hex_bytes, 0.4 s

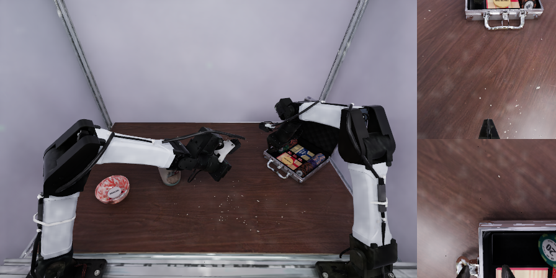R 284 581 642, -17 96 22, 81 1 59, 32. L 71 533 482, 63 66 40, 53 0 -85, 0. Camera 652, 0 63 77, 100 0 0

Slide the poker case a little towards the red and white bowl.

82480F8EE7DE836806AAB800800800800800800FFF
